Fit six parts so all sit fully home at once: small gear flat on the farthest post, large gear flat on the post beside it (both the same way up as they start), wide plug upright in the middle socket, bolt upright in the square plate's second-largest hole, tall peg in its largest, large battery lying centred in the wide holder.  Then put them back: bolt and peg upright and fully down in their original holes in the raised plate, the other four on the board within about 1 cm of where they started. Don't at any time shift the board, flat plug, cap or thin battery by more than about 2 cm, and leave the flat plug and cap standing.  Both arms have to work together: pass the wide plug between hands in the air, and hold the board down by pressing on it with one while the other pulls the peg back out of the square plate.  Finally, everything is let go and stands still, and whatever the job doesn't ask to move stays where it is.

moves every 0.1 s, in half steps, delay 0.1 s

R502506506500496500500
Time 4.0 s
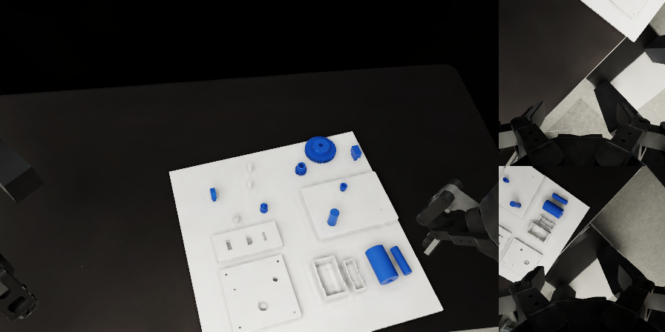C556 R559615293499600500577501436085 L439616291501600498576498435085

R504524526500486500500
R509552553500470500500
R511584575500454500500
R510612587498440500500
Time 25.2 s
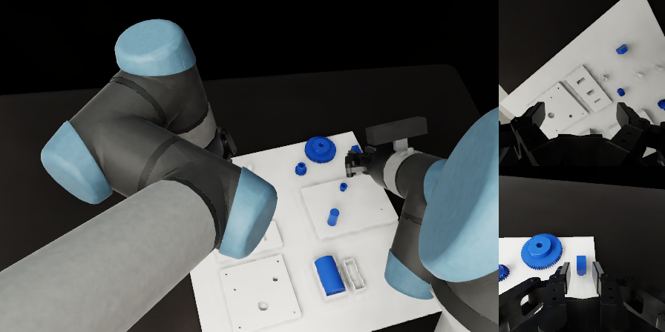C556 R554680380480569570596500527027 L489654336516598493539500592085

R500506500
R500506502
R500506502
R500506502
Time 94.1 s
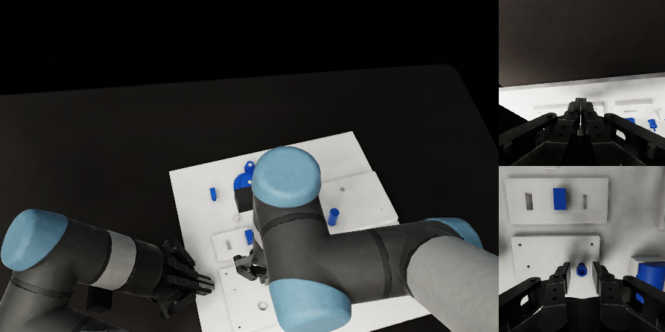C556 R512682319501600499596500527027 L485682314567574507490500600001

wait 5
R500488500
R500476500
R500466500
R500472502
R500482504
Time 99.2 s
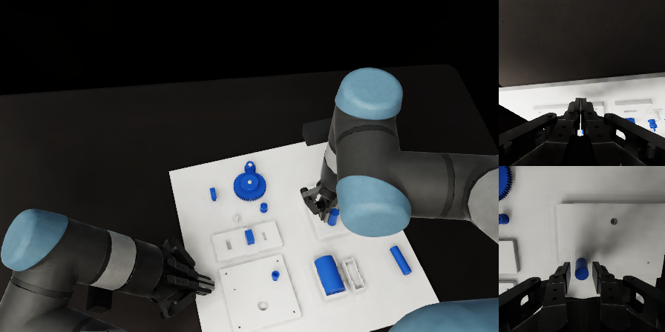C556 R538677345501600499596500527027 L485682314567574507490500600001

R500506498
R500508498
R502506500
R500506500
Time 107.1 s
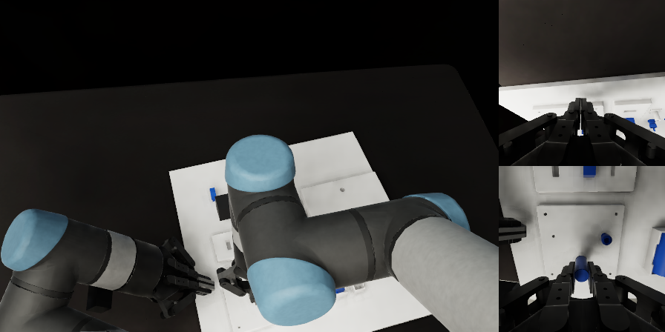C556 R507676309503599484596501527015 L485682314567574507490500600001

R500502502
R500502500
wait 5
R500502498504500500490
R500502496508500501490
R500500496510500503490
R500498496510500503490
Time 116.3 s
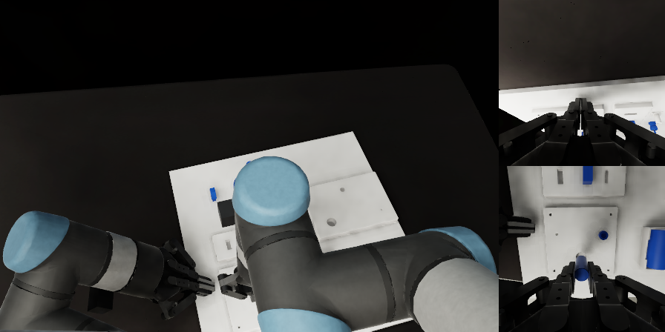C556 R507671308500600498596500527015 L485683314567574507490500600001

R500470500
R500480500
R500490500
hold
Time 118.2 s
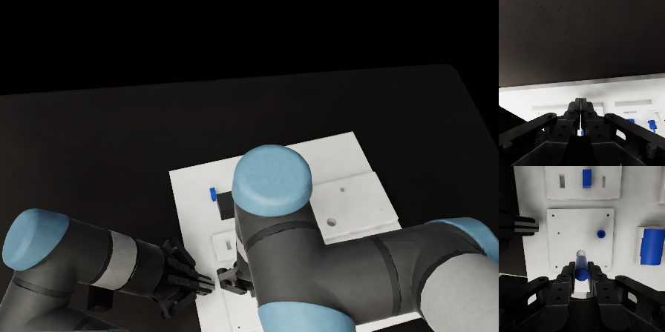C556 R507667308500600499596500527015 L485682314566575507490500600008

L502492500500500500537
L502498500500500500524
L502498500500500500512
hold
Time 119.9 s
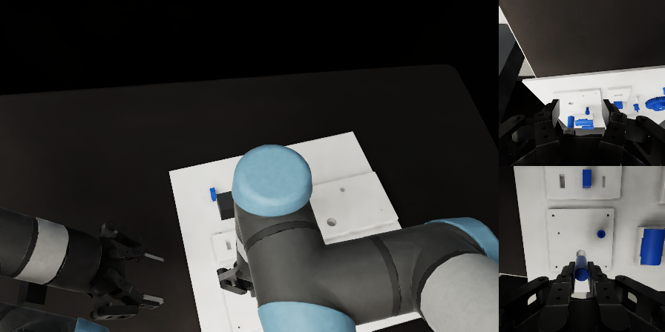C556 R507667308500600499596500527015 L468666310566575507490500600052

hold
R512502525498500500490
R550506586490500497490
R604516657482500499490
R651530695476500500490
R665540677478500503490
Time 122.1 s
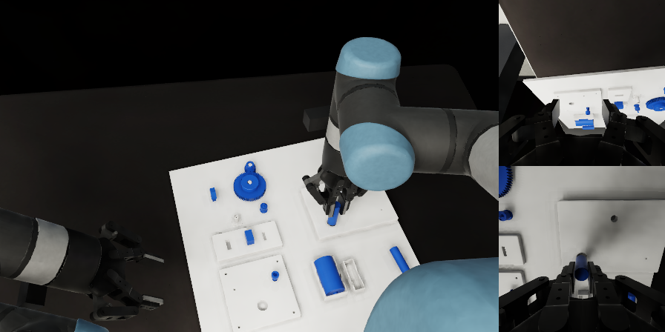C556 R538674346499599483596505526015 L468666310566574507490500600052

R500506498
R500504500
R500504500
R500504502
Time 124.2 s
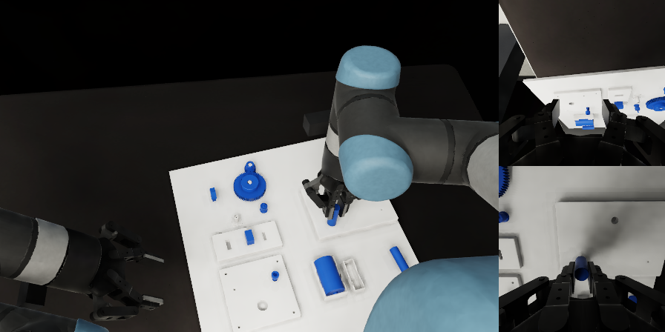C556 R538676346499599487596504527015 L468666310566574507490500600052

R498498496512500499490
R498498496512500499490
R500496498512500499490
R500498498510500501490
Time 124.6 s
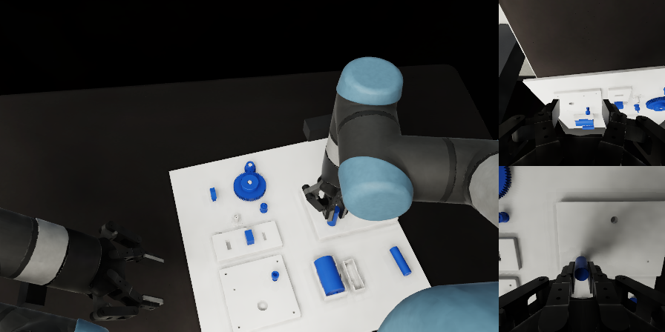C556 R538676345500600494596502527015 L468666310566574507490500600052

R500498498510500501490
R498504498
R500506500
R500508500
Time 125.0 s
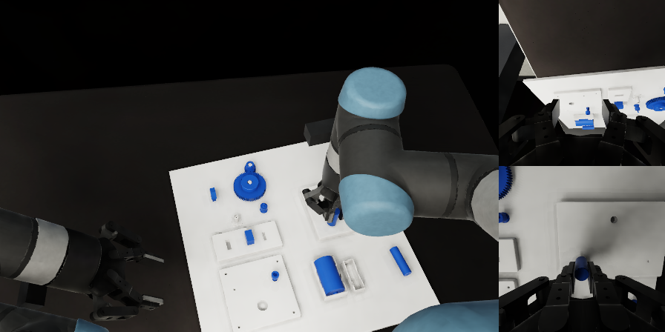C556 R538677345500600498596501527015 L468666310566574507490500600052

R500506500
R498504500
hold
R500502500500500500516
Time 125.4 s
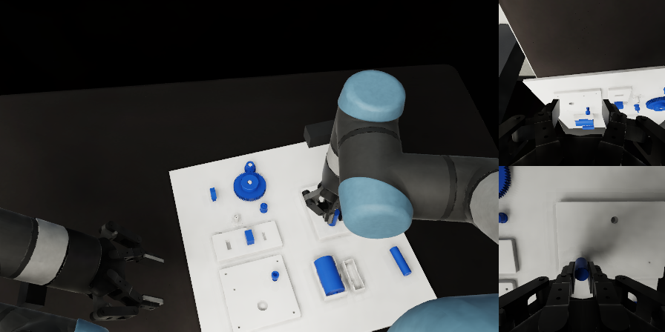C556 R538677345500600499596501527015 L468666310566574507490500600052

R500502500500500500516
R500502500500500500516
R500500500500500500510
hold
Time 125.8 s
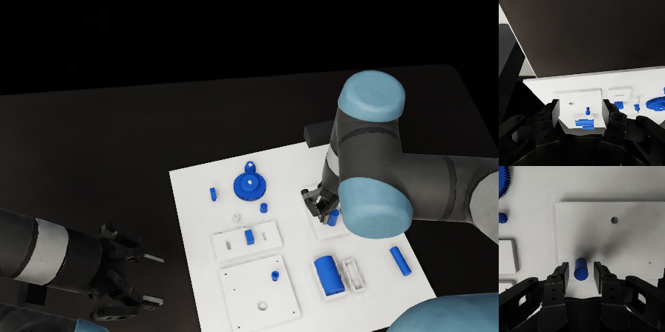C556 R538678345500600499596501527031 L468666310566574507490500600052

hold
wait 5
R500488500500500500515
R500476500500500500515
R500466500500500500515
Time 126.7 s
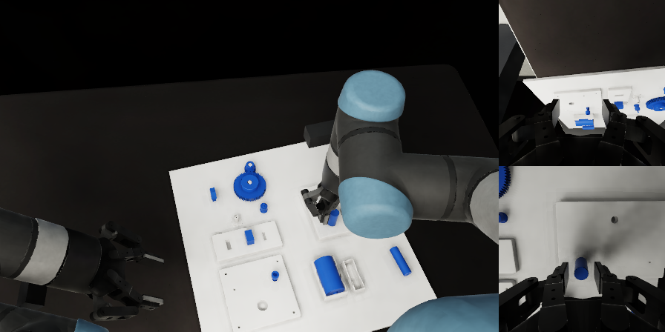C556 R538677344500600499596501527037 L468666310566574507490500600052

R500464502
R500462502
R500470504
R500480504
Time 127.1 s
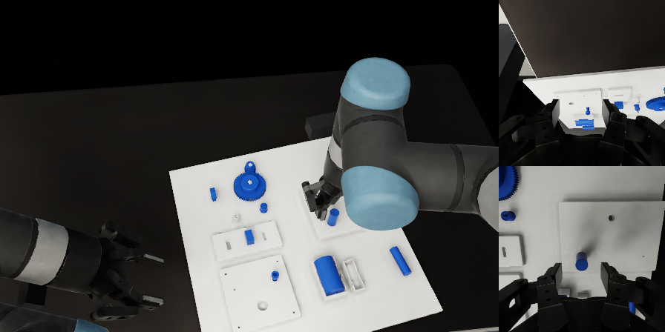C556 R538672344499600498596501527046 L468666310566574507490500600052

R500490504
R500492504
R500492504
R500496504
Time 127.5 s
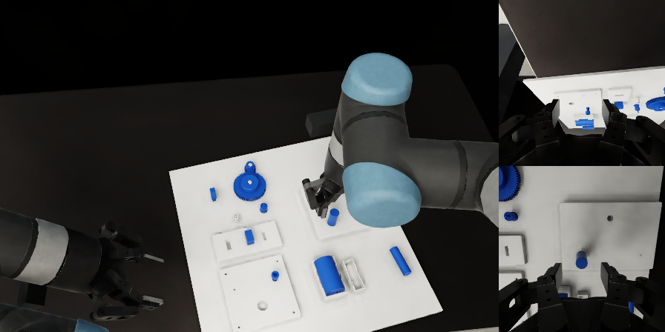C556 R538670344499600498596501527046 L468666310566574507490500600052

hold
hold
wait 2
R494506470
R485522401
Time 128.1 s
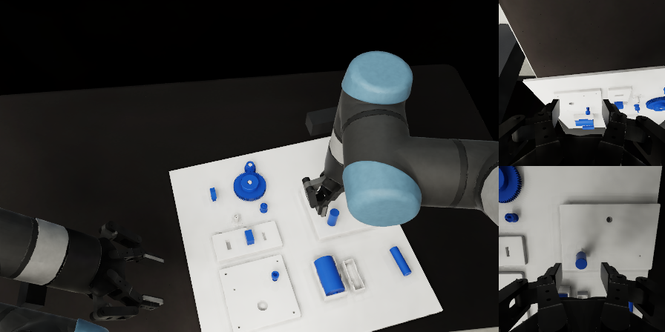C556 R538670344500600499596501527046 L468666310566574507490500600052

R477538336
R480538342502500498500
R490520413
R498506474
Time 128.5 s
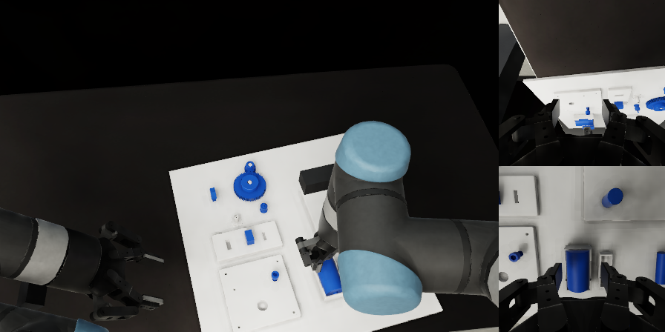C556 R535675321500600499596500527046 L468666310566574507490500600052

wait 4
R500506498
R500508500
R500512500
R500512498
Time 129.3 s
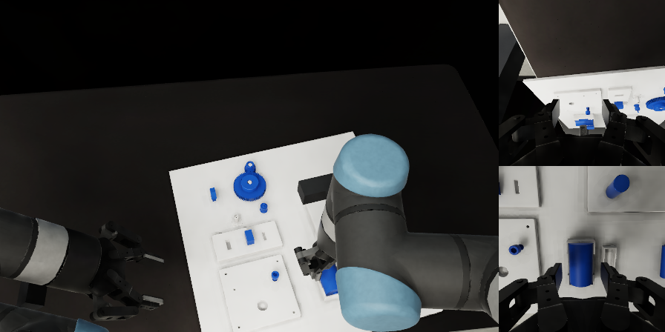C556 R535676319500600500596500527046 L468666310566574507490500600052

R498512498
R498510498
R500510498
R500510498
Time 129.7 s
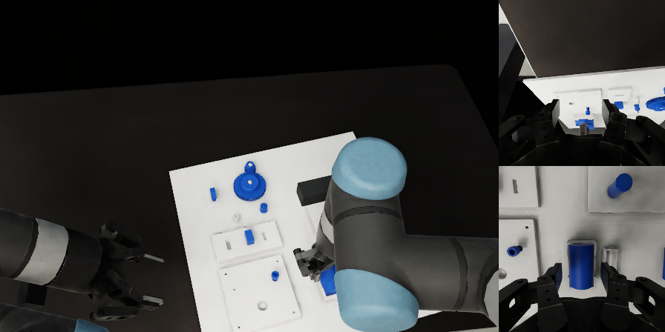C556 R534678319500600500596500527046 L468666310566574507490500600052

R500510498
R500510498
R500510498
R500510498
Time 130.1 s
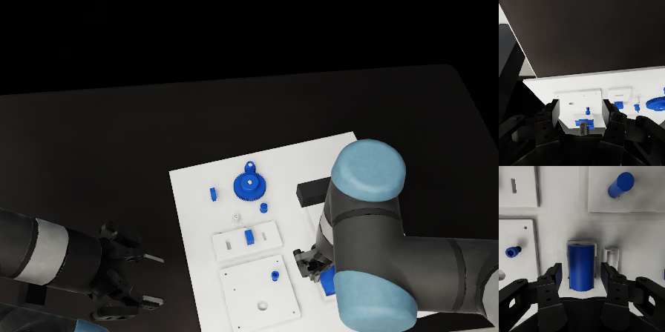C556 R534679319500600500596500527046 L468666310566574507490500600052

R500510498
R500508496
R500510496
R502510496
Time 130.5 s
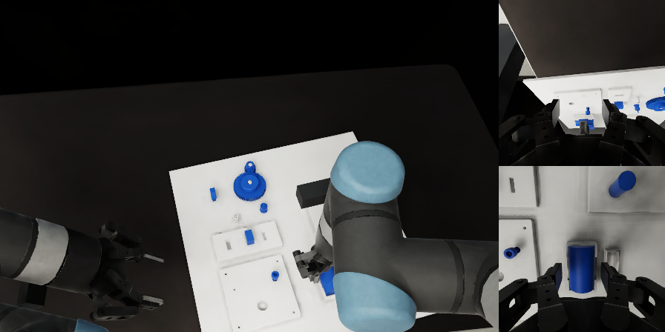C556 R534679319500600500596500527046 L468666310566574507490500600052

R502510498
R500508498
R500508498
R500506498
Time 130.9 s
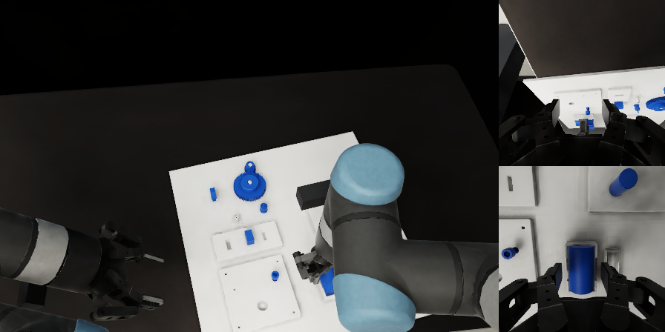C556 R534680319500600500596500527046 L468666310566574507490500600052

R500506498
R500504498
R500504498
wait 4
R500500500500500500460
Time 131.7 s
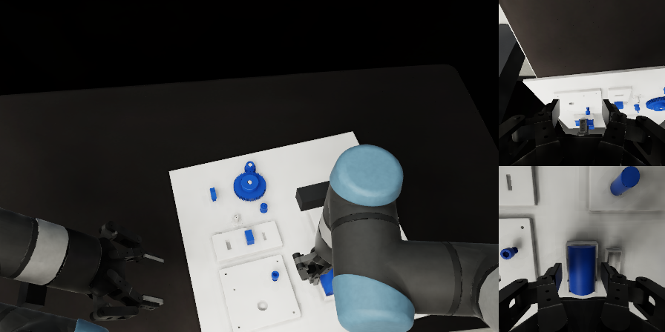C556 R534681319500600500596500527046 L468666310566574507490500600052

R500500500500500500460
R500500500500500500460
R500500500500500500468
R500500500500500500469
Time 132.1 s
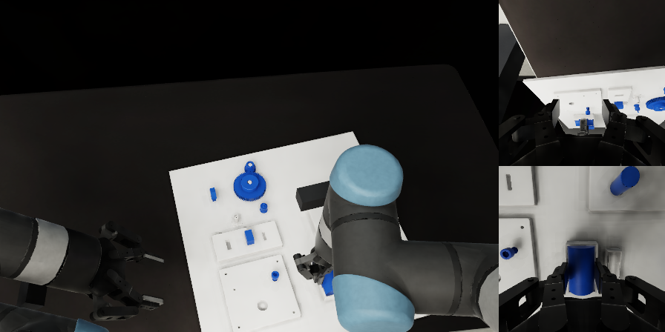C556 R535681319500600500596500527031 L468666310566574507490500600052

R500500500500500500469
R500500500500500500469
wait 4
R500494500
R500486502
R500478502
R500474504
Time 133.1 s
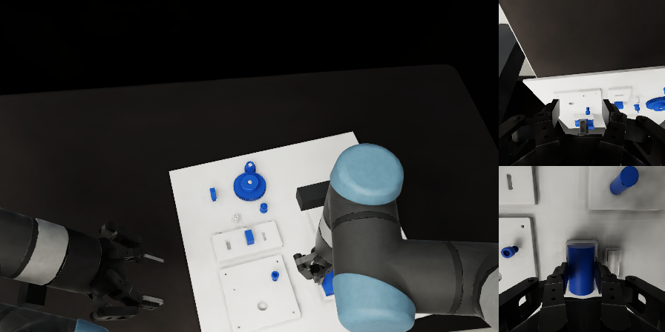C556 R535680319500600499596500527031 L468666310566574507490500600052

R500472504
R500472504
R500472504
R500472504
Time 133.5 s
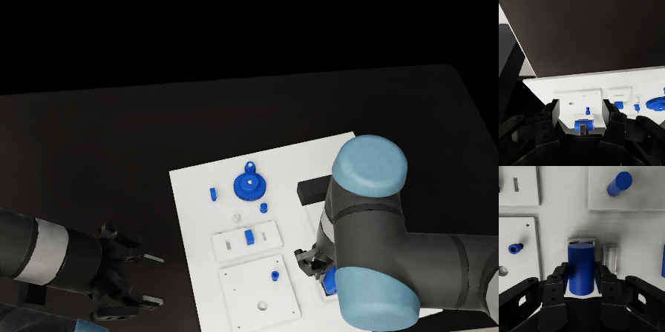C556 R535676319500600499596500527031 L468666310566574507490500600052

R500478506
R500486506
R500492504
R500494504
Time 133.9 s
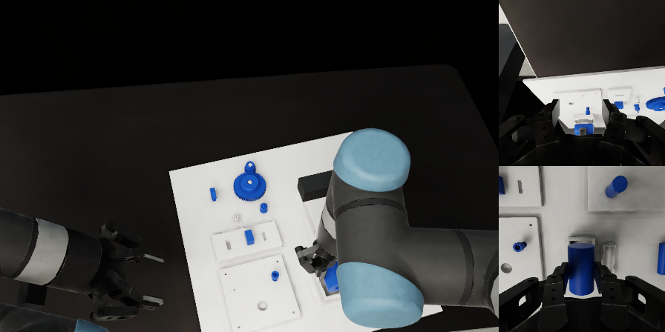C556 R535674319500600499596500527031 L468666310566574507490500600052

R500494504
R500496504
hold
hold
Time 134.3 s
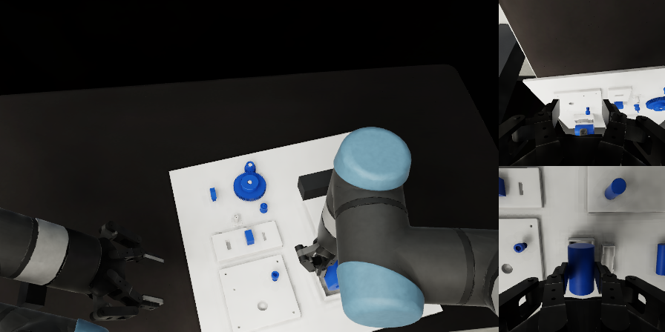C556 R535673319500600499596500527031 L468666310566574507490500600052

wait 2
R528502508
R589508524500496500490
R644512534500492500490
R638514527500492500490
R577508511
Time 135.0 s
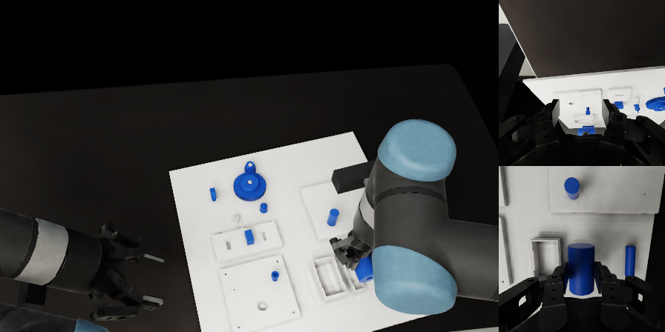C556 R551674323500600500596500530031 L468666310566574507490500600052

R524506504
R502504500
R500504500
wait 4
R500506498
R502512498
R502516498
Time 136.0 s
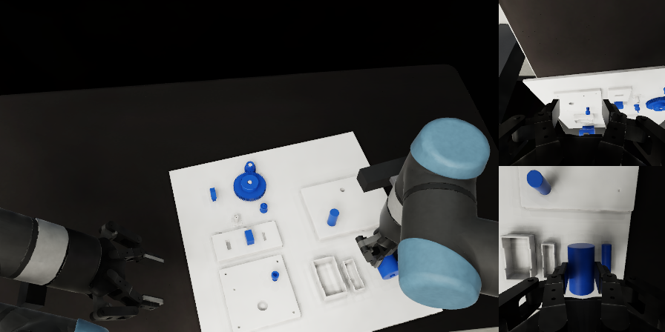C556 R557675324500600500595500531031 L468666310566574507490500600051

R502518498
R500516498
R500518498
R500516498
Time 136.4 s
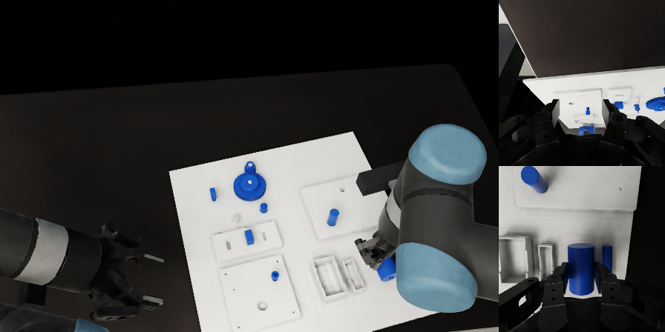C556 R557678325500600500595500531031 L468666310566574507490500600051

R500516496
R500512496
R500510496
R500506498
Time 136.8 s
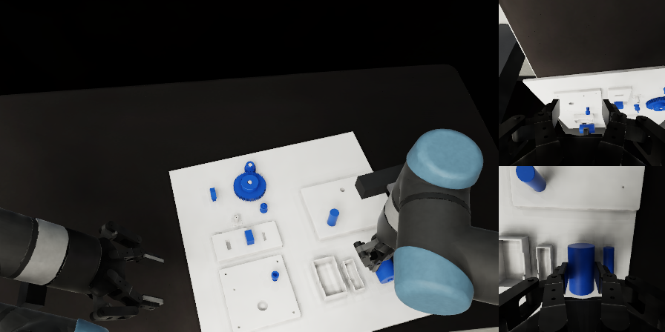C556 R557680325500600500595500531031 L468666310566574507490500600051

R500504496
R500504496498500500516
R500502498498500500516
R500502498500500500516
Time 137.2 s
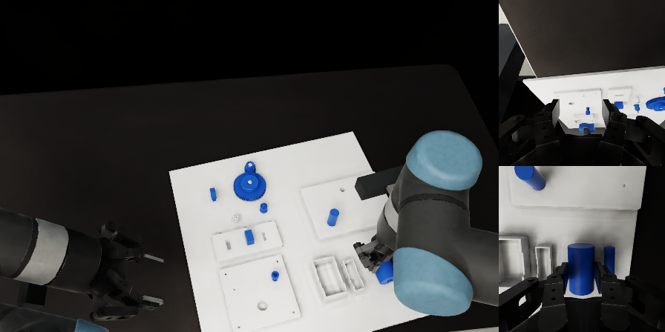C556 R557681324500600500595500531033 L468666310566574507490500600051

R500500500500500500511
hold
hold
hold
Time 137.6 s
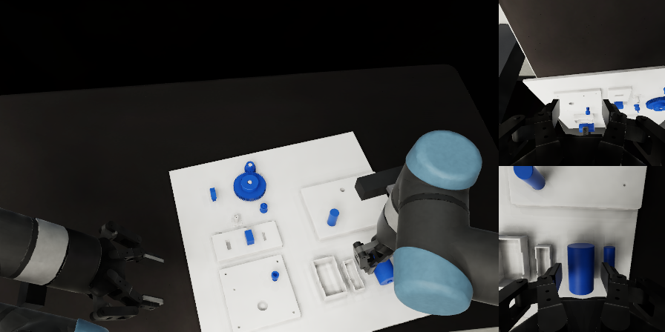C556 R557681324500600499595500531046 L468666310566574507490500600051

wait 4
R500492500
R500484500
R500476500
R500474500
R500474502
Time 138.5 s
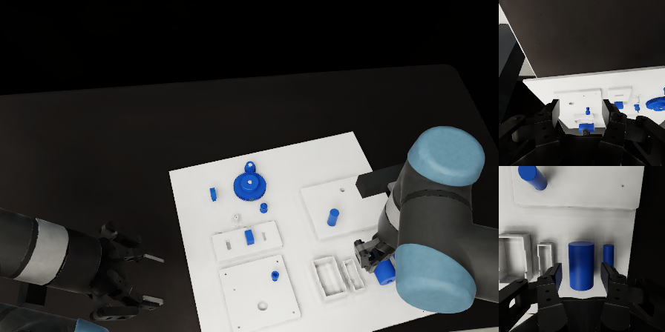C556 R557678324500600499595500531046 L468666310566574507490500600051

R500474502
R500482502
R500490502
R500496502
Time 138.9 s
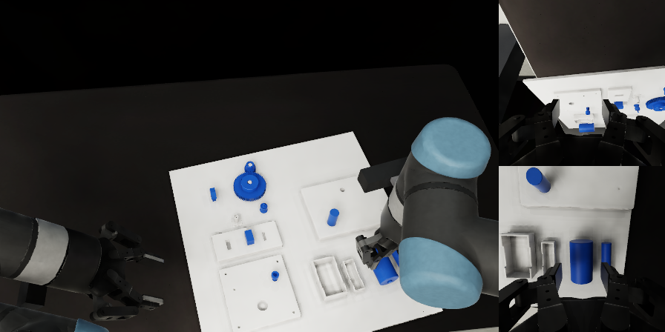C556 R557675324500600499595500531046 L468666310566574507490500600051

R500496502
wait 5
R482500501
R430504503
R364508501500504500500
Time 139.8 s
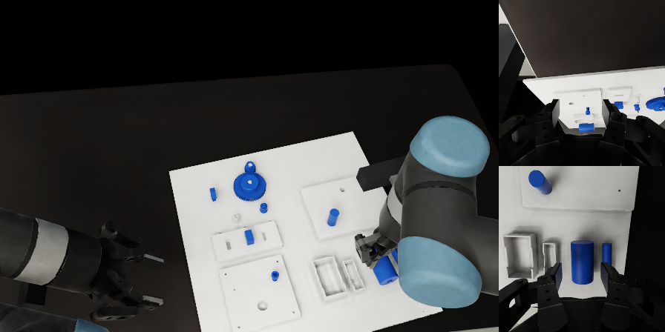C556 R555674324500600499595500531046 L468666310566574507490500600051

R312512491
R299514475500506500500
R320514466
R376512470500504500500
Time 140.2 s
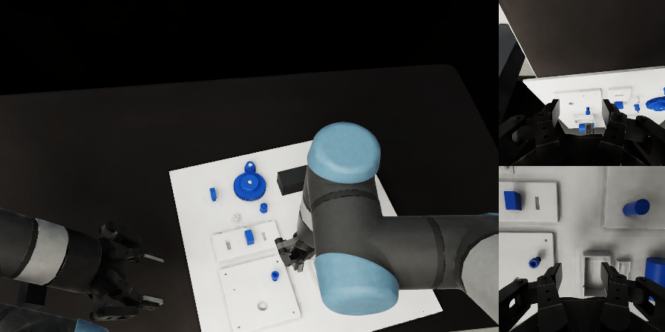C556 R524676322500600499596500528046 L468666310566574507490500600051

R441506484
R484504495
hold
hold
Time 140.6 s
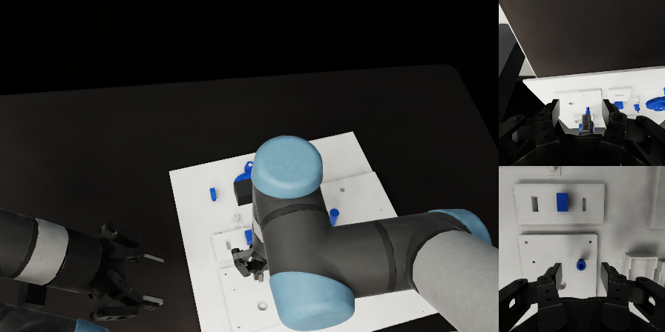C556 R512677319501600500596500527046 L468666310566574507490500600051

hold
R500506500500500500481
R500508500500500500481
R500510500500500500482
R500510498500500500495
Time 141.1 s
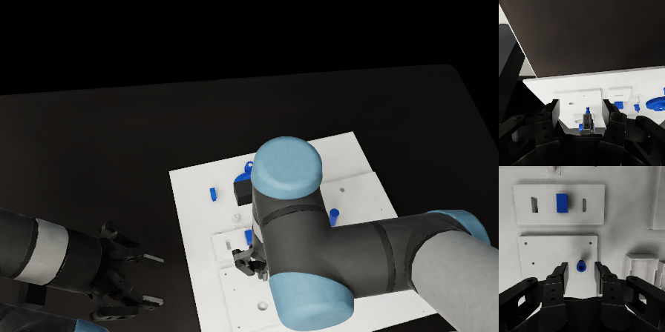C556 R512677319500600500596500527030 L468666310566574507490500600051

R500512498
R500512496
R500508496
R500508496
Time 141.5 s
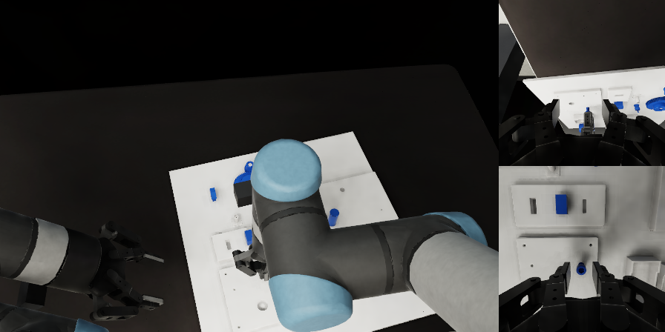C556 R512679320500600500596500527027 L468666310566574507490500600051

R500508496
R500510496
R500508496
R500510496
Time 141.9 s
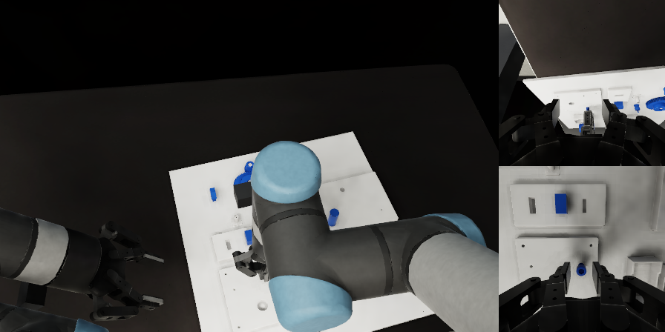C556 R512679320500600500596500527027 L468666310566574507490500600051

R500510496
R500508496
R500508496
R500508496
